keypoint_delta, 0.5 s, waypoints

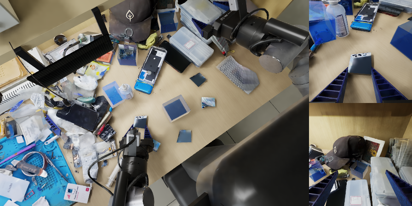R 173 518 471, -64 26 72, 75 -1 67, 103. L -60 724 103, 4 47 88, 100 0 -4, 49. Camera 732, 0 96 27, 100 0 0

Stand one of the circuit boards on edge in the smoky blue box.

L509457514485520489511520487
